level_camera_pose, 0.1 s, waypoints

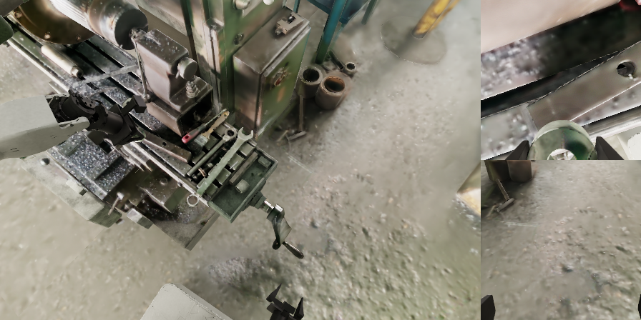R 196 1188 -52, 51 37 78, 84 -2 -54, 89. L -308 753 407, 36 91 22, 52 0 -85, 39. Base. Camera 820, 0 92 39, 100 0 0
R549797237551537578584498446089 L423688352536591522552500415039 B500500500

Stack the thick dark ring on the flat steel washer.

R549797237550537578585498447089 L415689359533591525561500421000
